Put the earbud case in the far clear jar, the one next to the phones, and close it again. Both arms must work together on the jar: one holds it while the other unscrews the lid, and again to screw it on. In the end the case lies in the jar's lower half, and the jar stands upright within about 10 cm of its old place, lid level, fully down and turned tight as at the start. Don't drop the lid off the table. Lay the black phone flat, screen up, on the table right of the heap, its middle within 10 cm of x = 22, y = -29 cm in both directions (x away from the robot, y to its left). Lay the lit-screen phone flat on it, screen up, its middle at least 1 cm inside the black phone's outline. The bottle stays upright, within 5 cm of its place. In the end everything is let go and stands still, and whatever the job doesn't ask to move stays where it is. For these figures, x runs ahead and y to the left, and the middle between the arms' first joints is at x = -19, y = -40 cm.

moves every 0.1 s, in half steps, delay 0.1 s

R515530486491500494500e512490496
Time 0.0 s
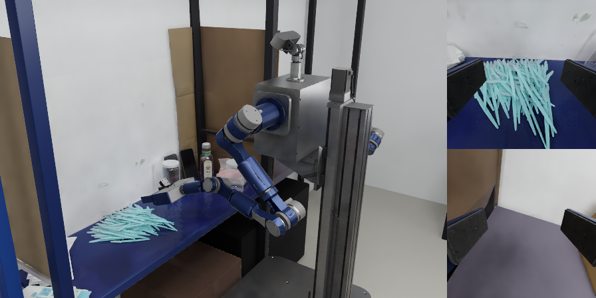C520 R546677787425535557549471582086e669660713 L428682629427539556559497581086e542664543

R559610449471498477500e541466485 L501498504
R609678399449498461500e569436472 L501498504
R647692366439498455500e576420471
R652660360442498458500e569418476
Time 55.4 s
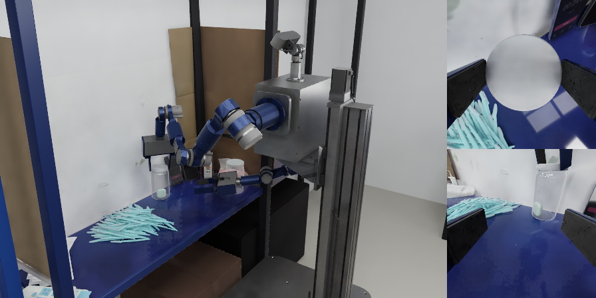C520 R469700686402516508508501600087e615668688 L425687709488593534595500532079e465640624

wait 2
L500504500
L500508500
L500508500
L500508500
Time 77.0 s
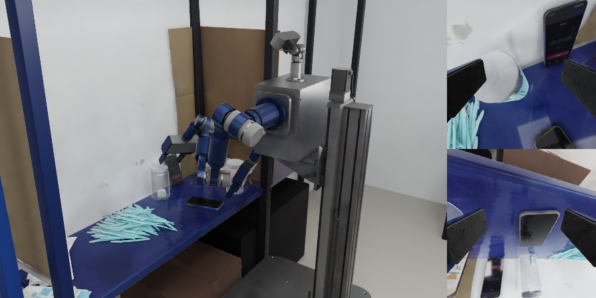C520 R508709687454588508466491406087e595671719 L438681719452573547582519554086e484658619

L546504563508508514500e527498517
L518500521504504505500e509500506
L504500505
hold
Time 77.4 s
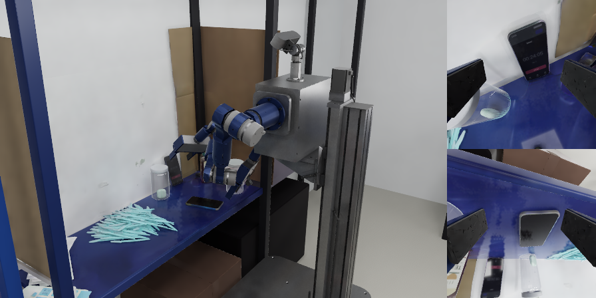C520 R508709687454588508466491406087e595671719 L447682730448567553583523551086e489658623

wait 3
L494504502502496499500e504500502
L479520508507486500500e515500506
L467540517513476498500e526500511
L468560521515474496500e534498515
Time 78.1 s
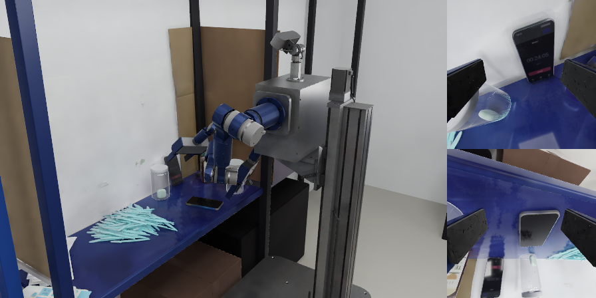C520 R508709687454588508466491406087e595671719 L443685731444565552579521558086e491658623

L481572524515476496500e537496517
L502582526514482495500e539496516
L522582523512490493500e537496513
L531572519510496493500e532498509
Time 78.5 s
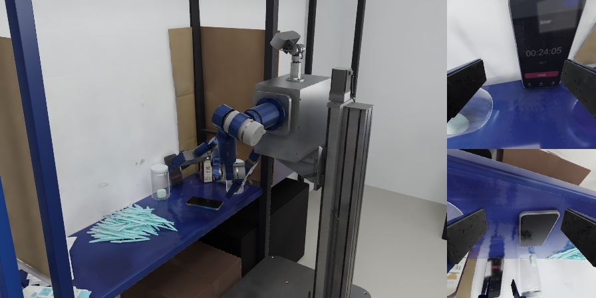C520 R508709687454588508466491406087e595671719 L441701736438561549569511572086e499657627

L526546511505500494500e519498506
L511516504e507498502
L503504500
hold
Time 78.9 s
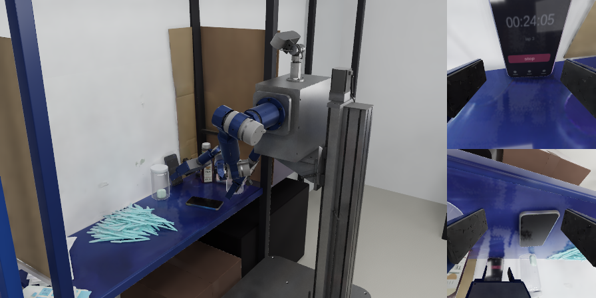C520 R508709687454588508466491406087e595671719 L444709738440562551569506573086e502656628

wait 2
L492496513e490486513
L480486537504500495500e471464531
L475478541507500492500e469460533
L485484521e485480516
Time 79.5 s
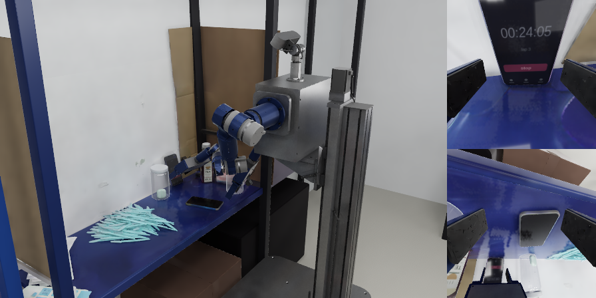C520 R508709687454588508466491406087e595671719 L442708742442562552569504573086e500653631

L496496505
hold
hold
hold
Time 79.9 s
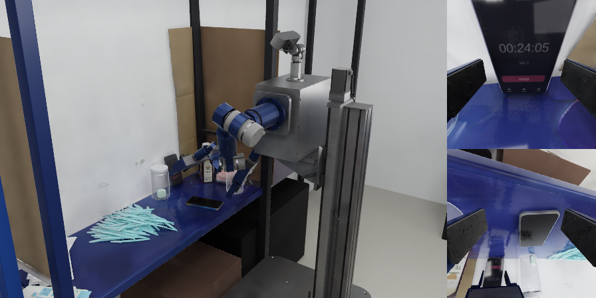C520 R508709687454588508466491406087e595671719 L441707744442562553569502573086e497650633

hold
L492494509e493490508
L478482521502498496500e481470521
L475474523505498496500e479468523
L487484512e490484510
L497496502
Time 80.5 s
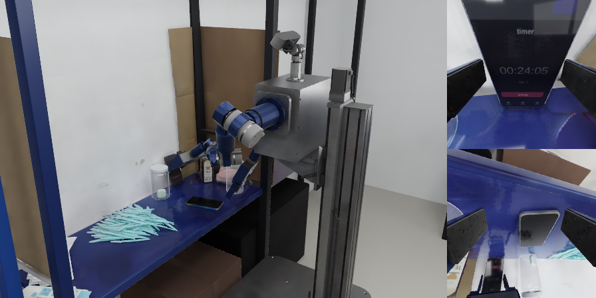C520 R508709687454588508466491406087e595671719 L437703748443562553568499573086e495646636

hold
hold
hold
L500502500500500500460
L501502502499500498460
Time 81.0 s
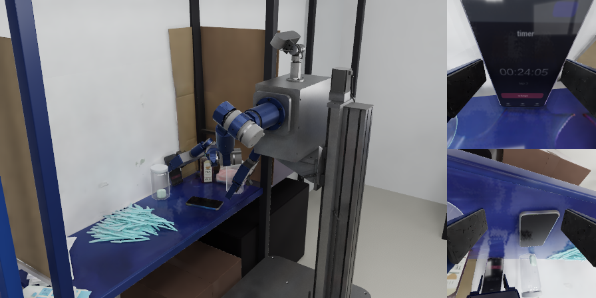C520 R508709687454588508466491406087e595671719 L437703748443562553568499573082e495646636

L501500502500500500460
L500498500500500500460
L505486496500500500460
L508472494
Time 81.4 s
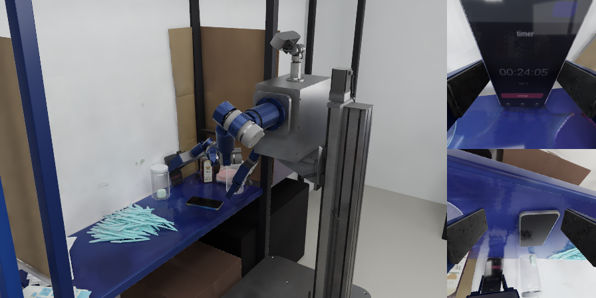C520 R508709687454588508466491406087e595671719 L438703748443563554568499573078e495646636

L515478486
L521482482
L530470473
L535460464
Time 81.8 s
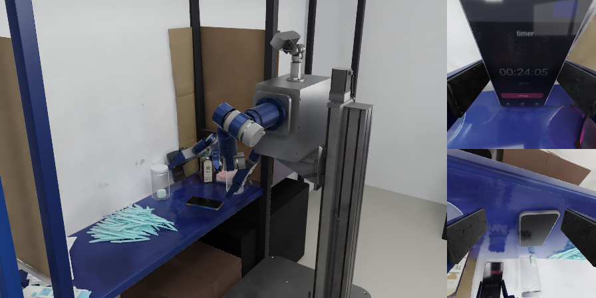C520 R508709687454588508466491406087e595671719 L441697745443562554568499573078e499651632

L541450452
L544442445
L544432445
L540434443
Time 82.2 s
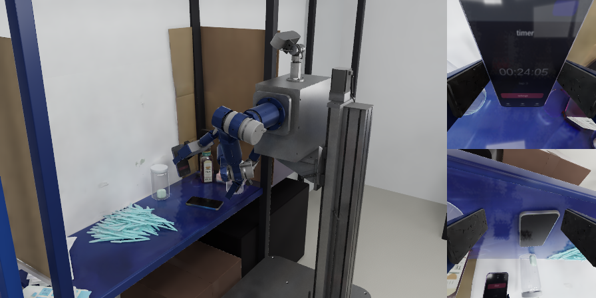C520 R508709687454588508466491406087e595671719 L449685734443563553568499574078e506658626

L537430443
L536428444
L534428445
L534424445
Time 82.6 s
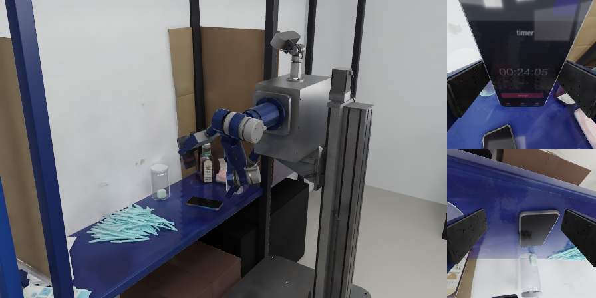C520 R508709687454588508466491406087e595671719 L457669722443563553568499574077e513661624

L532424446e538490511
L531424445e540484517
L530424446
L530422446
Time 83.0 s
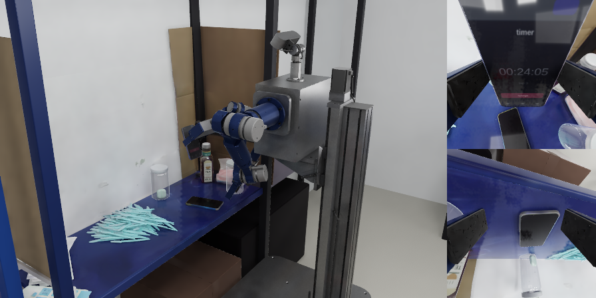C520 R508709687454588508466491406087e595671719 L464653710443563553568499574077e519659625

L517456470
L504490495
hold
hold
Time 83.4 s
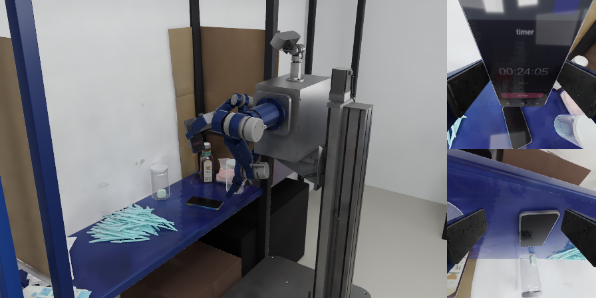C520 R508709687454588508466491406087e595671719 L467645705443563553568498574077e520657628

hold
L501508504496502498490e495498504
L502530509486504498490e485496506
L502558513475508496490e472496509
L500586510465508493490e458492511
L494602499457508489490e450488512
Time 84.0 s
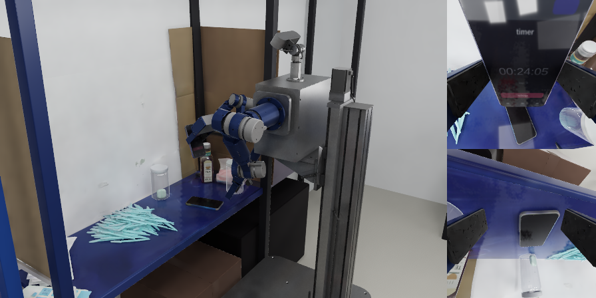C520 R508709687454588508466491406087e595671719 L468654707447571546571507570077e515655630

L487610482451506484490e442482516
L481608464449502481490e440478517
L479594451450498480490e444476514
L480578443455494479490e447476512
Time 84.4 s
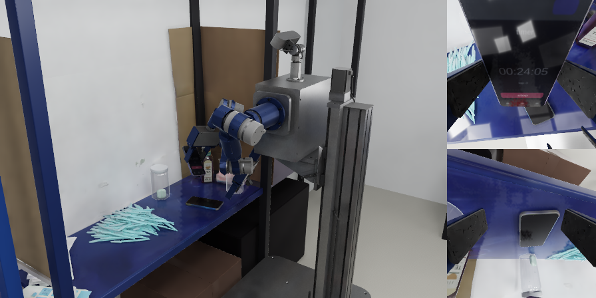C520 R508709687454588508466491406087e595671719 L465677702459589518575521562078e504652633

L484558445463494480490e454480509
L488538454473494483490e465482506
L494520472484496489490e481490504
L497504490e493496500
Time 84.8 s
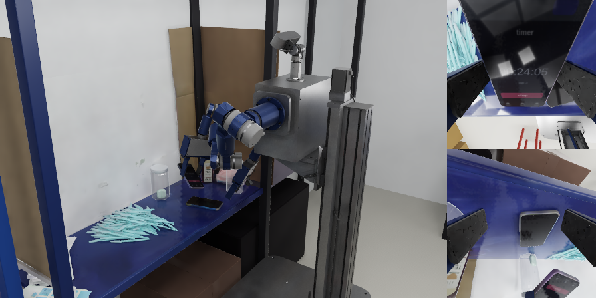C520 R508709687454588508466491406087e595671719 L462689691471596494576527560078e495648634

hold
hold
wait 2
L500510500500496497490e497500500
L499536498498486487490e492494503
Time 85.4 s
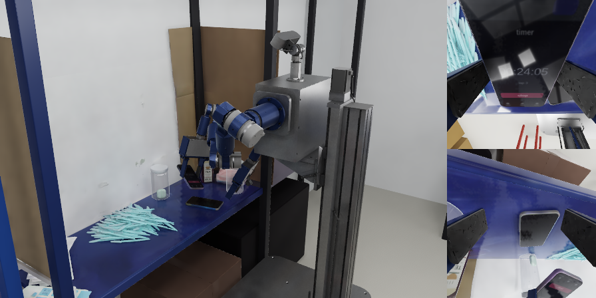C520 R508709687454588508466491406087e595671719 L462689690473596492575526560078e494647635

L501564494495472474490e486486505
L514580492495460464490e480482507
L534588492495454456490e478480507
L549580496495450454490e479478508
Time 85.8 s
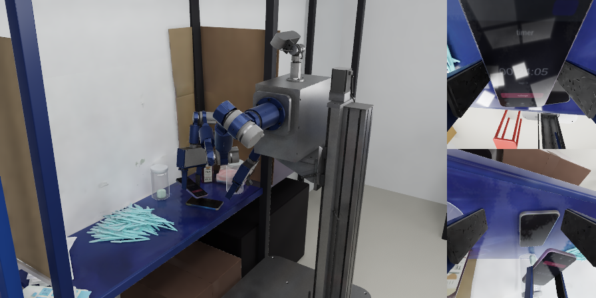C520 R508709687454588508466491406087e595671719 L464704688497599485563514576077e491645636

L560562500497452455490e483478507
L558542504498462464490e488484504
L540522507498476477490e492490503
L517508503498492491490e495494504
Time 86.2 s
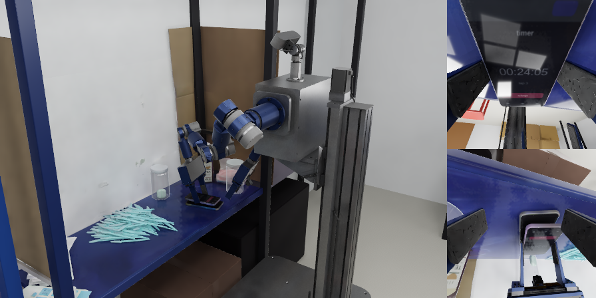C520 R508709687454588508466491406087e595671719 L476716688530594486539501592077e488641637

L501500502
hold
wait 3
L500504500
L500506500
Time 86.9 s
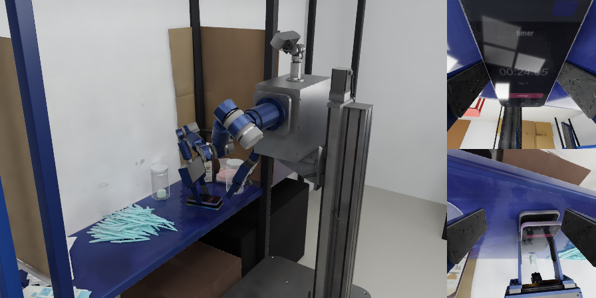C520 R508709687454588508466491406087e595671719 L477717689532594487537500593077e487640637

L500508500
L500508500
L500508500
L500508500
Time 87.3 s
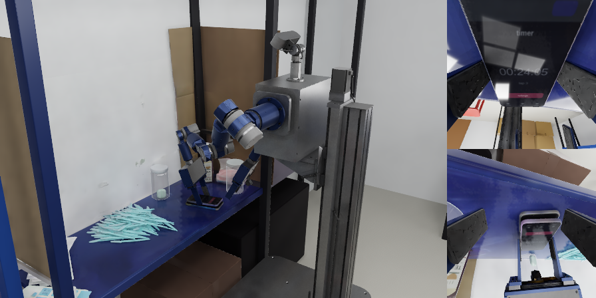C520 R508709687454588508466491406087e595671719 L477718689532594487537500593077e487640637

L500508500
L500506500
L500506500
L500500500
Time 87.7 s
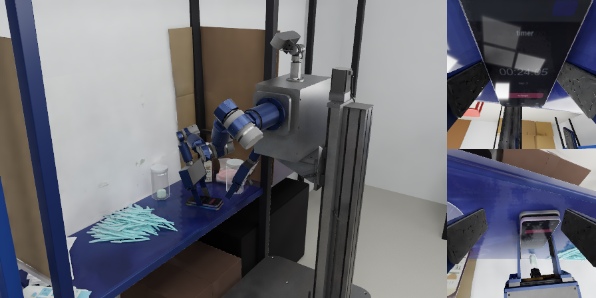C520 R508709687454588508466491406087e595671719 L477719689532594487537500593077e487640637

L500500500
hold
hold
L500502500500500500514
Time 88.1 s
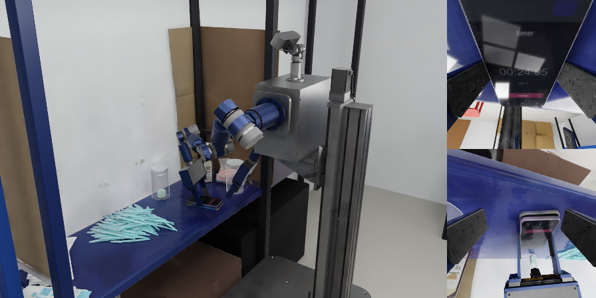C520 R508709687454588508466491406087e595671719 L477719689532594487537500593077e487640637

L500500500500500500509
L501500502500500500506
hold
hold
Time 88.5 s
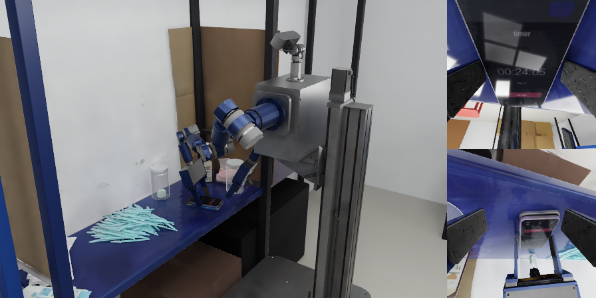C520 R508709687454588508466491406087e595671719 L477720689532594487537500593087e487640637

hold
L498486497
L495474494
L489462481
L480454470
